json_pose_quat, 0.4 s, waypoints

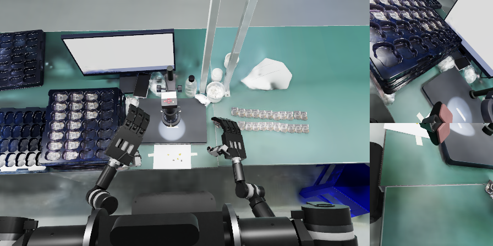R 453 -230 52, 52 85 -6, 60 -41 -68, 117, tips -37 85 167, 68 209 226, 65 237 201, 66 256 168. L 425 166 262, 23 -68 -70, -96 -29 -4, 118, tips -31 -92 165, 54 -217 211, 51 -244 186, 49 -262 153. Camera 60 -48 1466, 34 -2 -94, -4 -100 1
{"right": {"position": [0.453, -0.230, 0.052], "rotation": [0.532, -0.722, -0.097, -0.431], "gripper": 0.117, "thumb": [-0.037, 0.085, 0.167], "index": [0.068, 0.209, 0.226], "middle": [0.065, 0.237, 0.201], "ring": [0.066, 0.256, 0.168]}, "left": {"position": [0.425, 0.166, 0.262], "rotation": [0.218, 0.735, -0.556, 0.322], "gripper": 0.118, "thumb": [-0.031, -0.092, 0.165], "index": [0.054, -0.217, 0.211], "middle": [0.051, -0.244, 0.186], "ring": [0.049, -0.262, 0.153]}}

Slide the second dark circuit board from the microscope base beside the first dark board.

{"right": {"position": [0.437, -0.235, 0.061], "rotation": [0.574, -0.706, -0.146, -0.390], "thumb": [-0.036, 0.085, 0.167], "ring": [0.065, 0.256, 0.168]}, "left": {"position": [0.424, 0.165, 0.262], "gripper": 0.117}}
